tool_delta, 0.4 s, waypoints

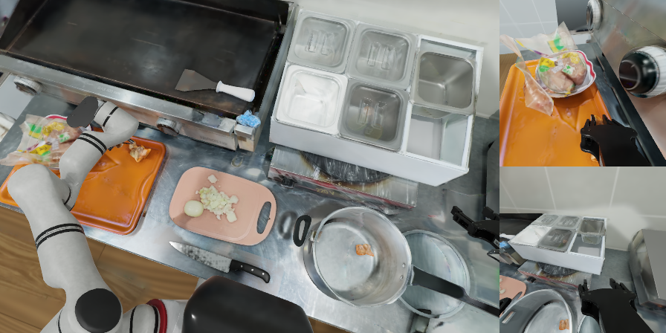R 487 591 119, 1 67 74, 100 0 -2, 62. L -454 832 414, -43 87 25, 51 0 86, 22. Camera 901, 0 93 36, 100 0 0

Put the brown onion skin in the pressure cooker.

R500500500500500500501 L443513361475497546493
